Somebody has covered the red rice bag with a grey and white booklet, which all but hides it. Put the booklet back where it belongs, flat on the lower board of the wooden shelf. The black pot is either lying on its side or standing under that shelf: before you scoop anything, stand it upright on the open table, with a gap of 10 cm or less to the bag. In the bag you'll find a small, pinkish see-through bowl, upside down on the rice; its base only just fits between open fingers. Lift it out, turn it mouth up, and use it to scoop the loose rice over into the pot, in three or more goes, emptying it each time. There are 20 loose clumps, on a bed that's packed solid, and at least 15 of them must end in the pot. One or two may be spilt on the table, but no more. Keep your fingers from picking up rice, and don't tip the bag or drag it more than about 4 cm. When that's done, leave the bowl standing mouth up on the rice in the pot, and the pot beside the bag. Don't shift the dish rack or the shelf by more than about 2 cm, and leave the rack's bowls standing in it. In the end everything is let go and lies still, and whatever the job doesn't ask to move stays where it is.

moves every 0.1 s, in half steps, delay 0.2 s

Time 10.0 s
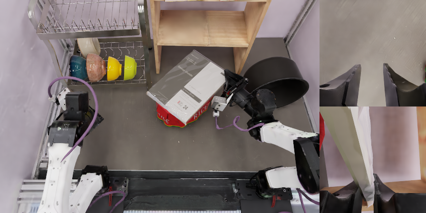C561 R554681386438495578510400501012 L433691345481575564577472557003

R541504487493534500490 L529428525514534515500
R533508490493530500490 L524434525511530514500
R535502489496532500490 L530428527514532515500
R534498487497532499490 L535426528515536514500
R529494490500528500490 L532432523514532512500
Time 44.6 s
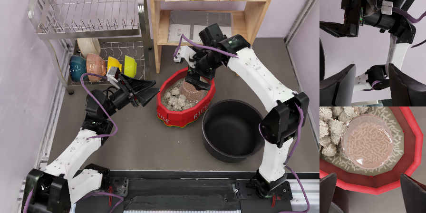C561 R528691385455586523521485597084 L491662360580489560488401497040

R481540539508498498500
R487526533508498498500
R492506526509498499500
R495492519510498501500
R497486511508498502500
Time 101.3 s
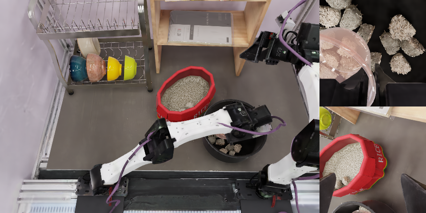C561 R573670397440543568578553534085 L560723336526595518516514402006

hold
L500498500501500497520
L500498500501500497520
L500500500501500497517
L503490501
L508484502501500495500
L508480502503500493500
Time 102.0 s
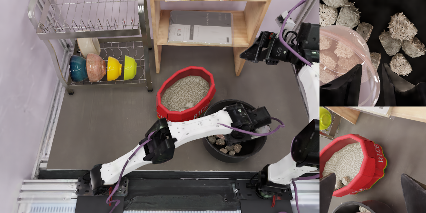C561 R573670397440543568578553534085 L559725336524596517516514402024

L505478501501500495500
L512460505505500485500
L516440507507500477500
L517424506509500472500
L519418505511500468500
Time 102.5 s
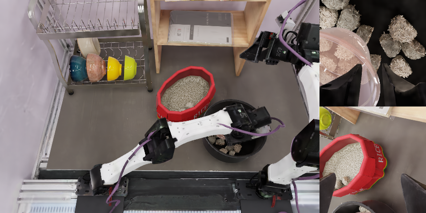C561 R573670397440543568578553534085 L560723336527595518517514402024

L515414510513500462500
L506416510514500461500
L493400516516502456500
L488380523518502448500
L472378524519502449500
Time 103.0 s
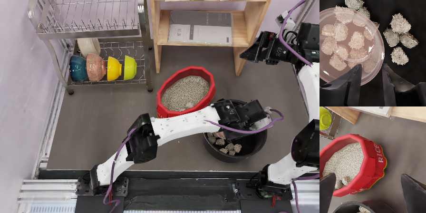C561 R573670397440543568578553534085 L559709336543587523520516403024

L457382525518500452500
L475424524513500467500
L497466518508500482500
L517502513503502493500
L518530508
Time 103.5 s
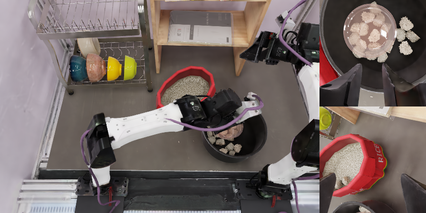C561 R573670397440543568578553534085 L549684338566568532526520405024

L513532506
L513534506
L511532507
L509530507
L503520505
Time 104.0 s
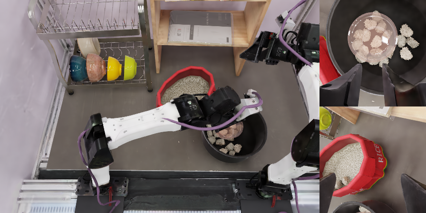C561 R573670397440543568578553534085 L551685339567568532525520405024

L499506503
hold
L499496498
L499496498
L499496498
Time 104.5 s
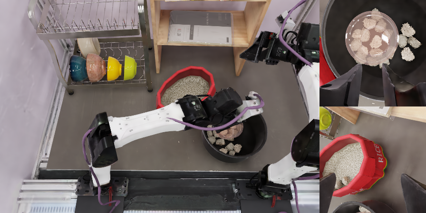C561 R573670397440543568578553534085 L552688339565569531524520405024

L497496499
L497496499
L499496498
L499496498
L499496498
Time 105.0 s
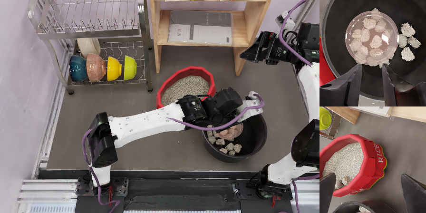C561 R573670397440543568578553534085 L552689339565569531524520405024

L497496499
L499496498
L499496498
L497496499
L499496498
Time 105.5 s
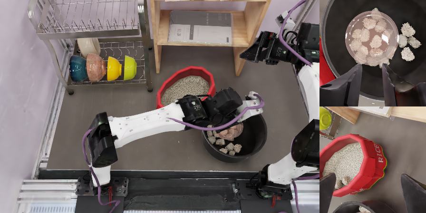C561 R573670397440543568578553534085 L552689339565569531524520405024

L499496498
L499496498
L497496499
L497496499
hold
L499496498
done
